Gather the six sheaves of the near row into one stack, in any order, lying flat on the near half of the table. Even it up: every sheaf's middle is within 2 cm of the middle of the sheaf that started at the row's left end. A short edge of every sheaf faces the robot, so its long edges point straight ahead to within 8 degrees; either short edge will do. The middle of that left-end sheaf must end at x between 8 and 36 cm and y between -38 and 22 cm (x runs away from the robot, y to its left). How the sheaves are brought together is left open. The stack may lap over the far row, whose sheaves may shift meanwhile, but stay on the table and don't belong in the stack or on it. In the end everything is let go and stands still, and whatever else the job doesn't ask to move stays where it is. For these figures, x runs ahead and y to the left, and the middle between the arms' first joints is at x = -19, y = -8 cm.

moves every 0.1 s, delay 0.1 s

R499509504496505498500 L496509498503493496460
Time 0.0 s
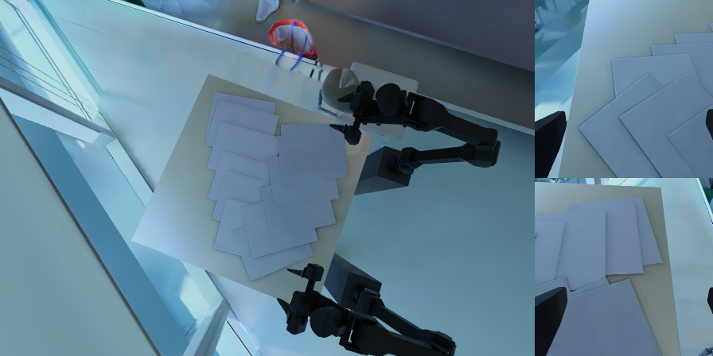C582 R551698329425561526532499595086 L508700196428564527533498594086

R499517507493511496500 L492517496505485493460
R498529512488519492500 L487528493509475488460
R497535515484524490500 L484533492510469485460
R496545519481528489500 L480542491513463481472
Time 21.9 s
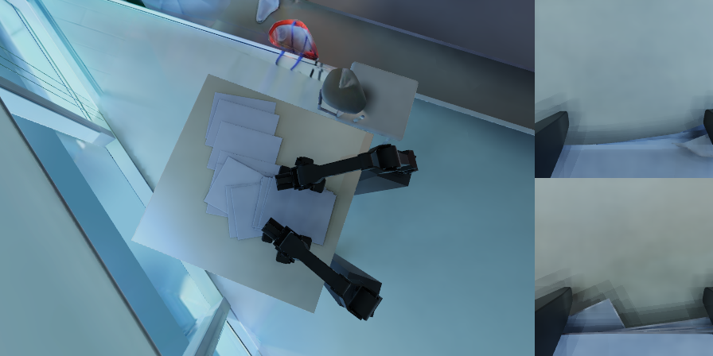C582 R531770283502600507596500471080 L515770223498600498404498526083

R499496514494503501483 L493498493503495498500
R494494513498501501483 L490497496501490499500
R484493510500500501474 L486497499500484500500
R480495510500500500487 L483498501500482499500
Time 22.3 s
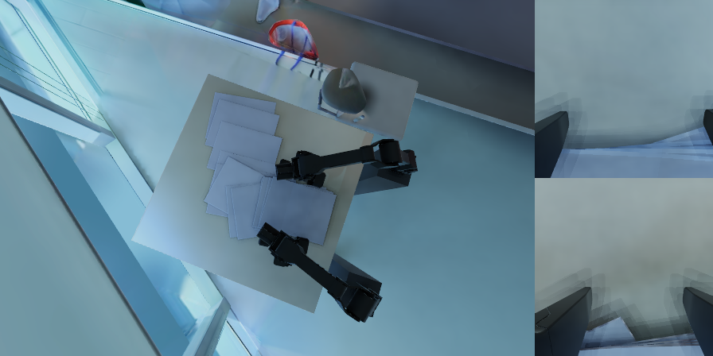C582 R530769287501600500595499468055 L512770222500600502402500519083

R475497508501500500467 L482499502500481500500
R475499506500500500487 L483500502500482500500
R478500500500500500475 L488501504500486499500
R480500496500500500495 L491501504500490499500
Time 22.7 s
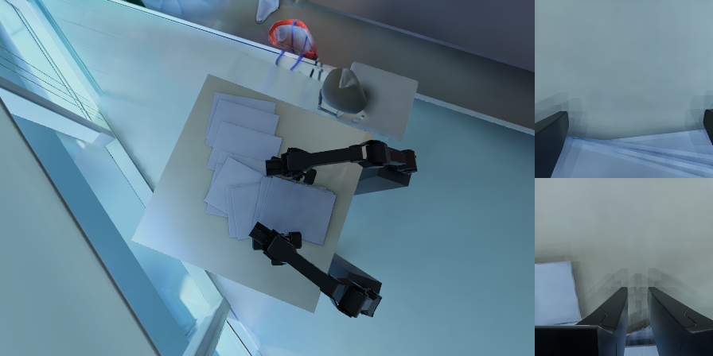C582 R520769290501600500595499468013 L505769223500600502400500494083

R487501494500500501493 L496502502500496500500
R493503494500500501506 L499503501
R497504497 L500504500
R498504500 L500505499
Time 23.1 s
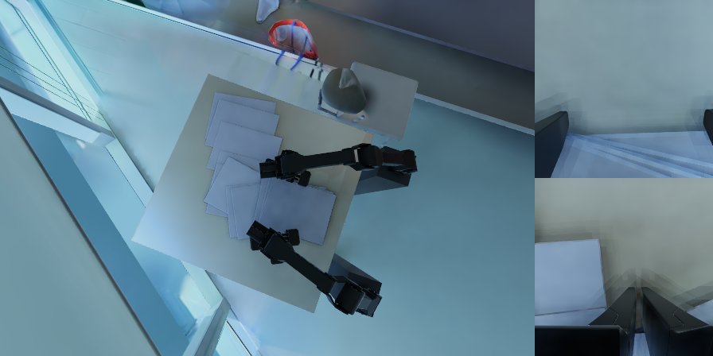C582 R516770287501600500595499469003 L504770223500600501401501488083

R499502501 L500504500
hold
hold
hold
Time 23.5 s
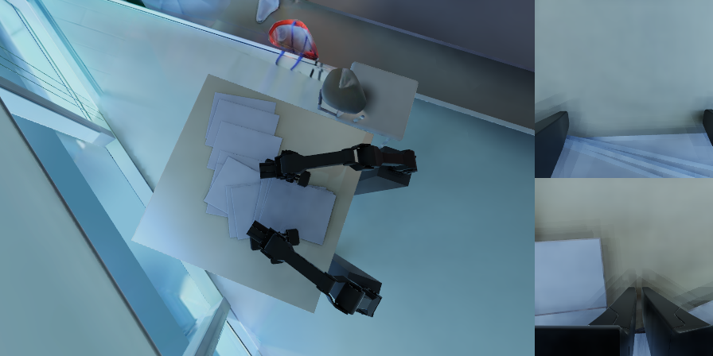C582 R516770287501600500595499469003 L504771223500600501401500488083

hold
hold
R499499499 L502500500500503500500
R499499497 L503499501500506500500
R498499495 L503500502500508500500
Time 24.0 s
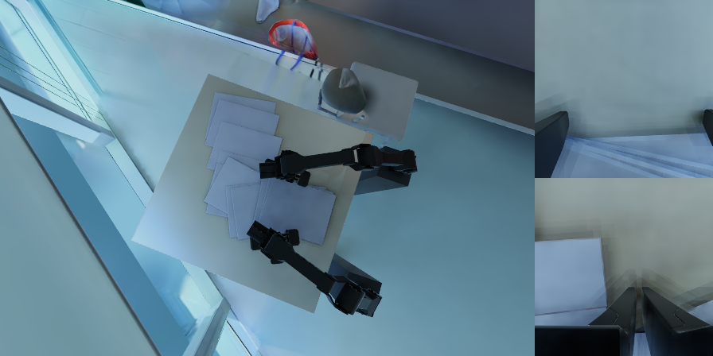C582 R516770287501600500595499469003 L504771223500600502401500490083

R498499494 L505500502500509500500
R498501495 L504500503500509500500
R497501494 L504502503500508500500
R501500495500500500506 L503503505500506500500
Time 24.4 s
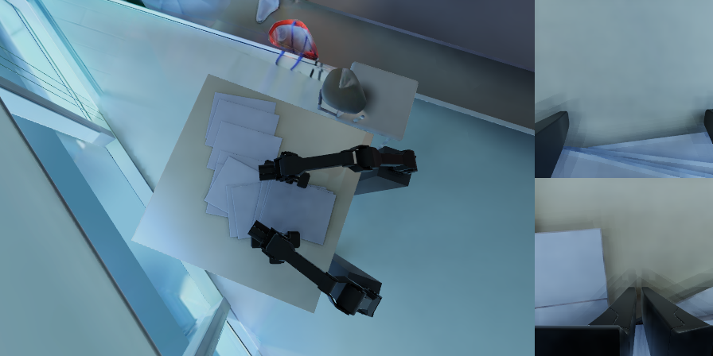C582 R515770286501600501595499468003 L504771223499600501400499500083

R503500495500500500506 L502503504500505499500
R504501496500500500508 L502502503500504499500
R505500495500500500505 L502501504
R505500495499500500509 L502500504501502499500
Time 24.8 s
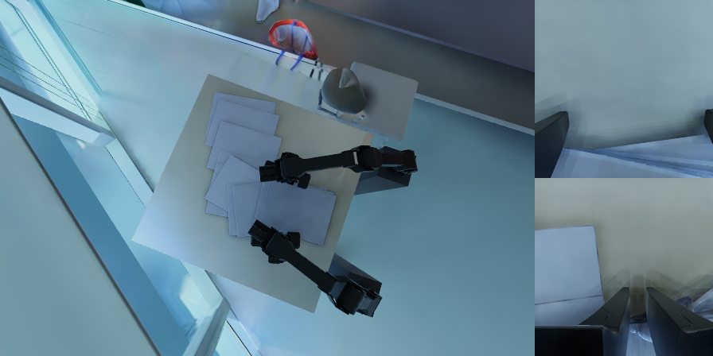C582 R516770286501600502595500467012 L504771224499600500400499505083

R506501494499499499506 L501500504500503499500
R506501495499499500509 L501500504500503500500
R505500495500499500505 L501500504501503500500
R505500495500500500509 L501500504501503500500
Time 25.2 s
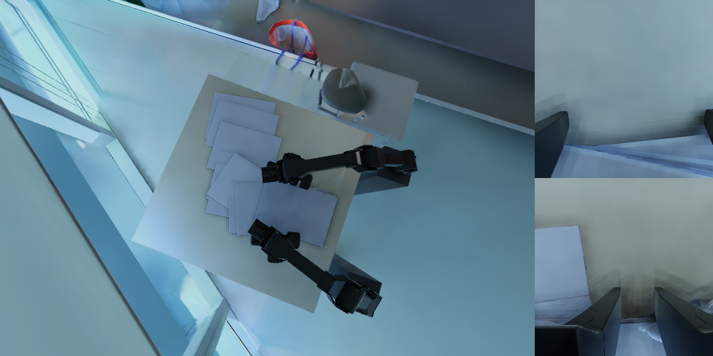C582 R518770285501600502595500468022 L504771224500600500400500508083

R505500495499500500506 L501500504501504499500
R505500495499499500509 L500500504500504500500
R506501495499499500506 L500499504501504500500
R505501494499500500509 L501500505501504500500
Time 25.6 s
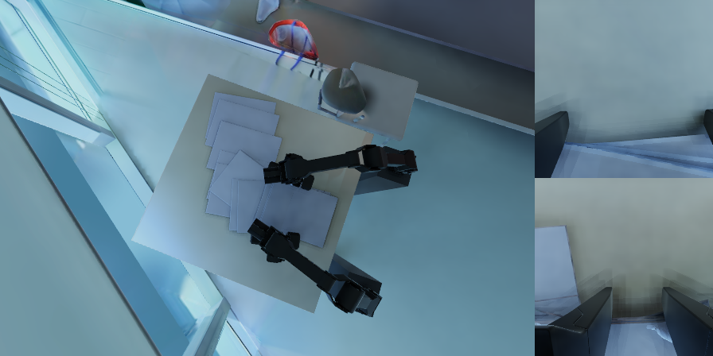C582 R520770284500600502594500467032 L504771224500600500401500512083

R505501495499500500505 L501500505501504500500
R505500495499499500509 L500499505501504500500
R505500495500499500506 L500499505500505500500
R505501494500499499509 L500500505500505500500
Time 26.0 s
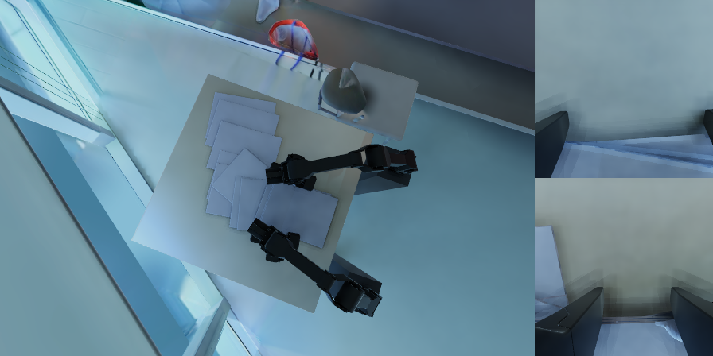C582 R521770284500600502595501467043 L504771225500600500401500517083

R505500495499500500506 L501500505501505500500
R505500495499500500509 L501499506501505500500
R505501495499499500506 L502500506501505500500
R505500495499499500509 L501500507501505500500
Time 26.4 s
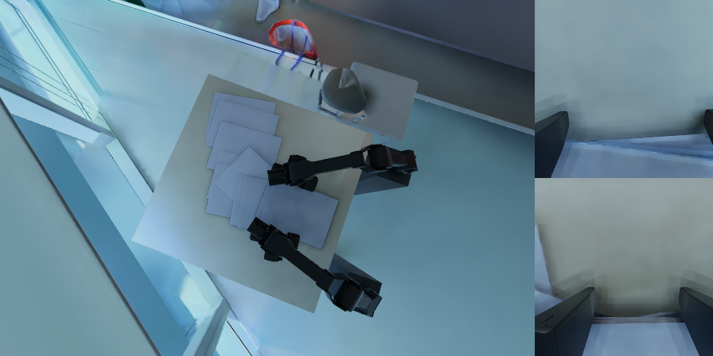C582 R523770283500600502594500467053 L504771225500600499403500523083

R505500495499499500506 L501499506501506500500
R505501495499500499509 L500499506501506500500
R504501495500500500506 L501499507501506500500
R504500495500499500509 L501500508501504500500
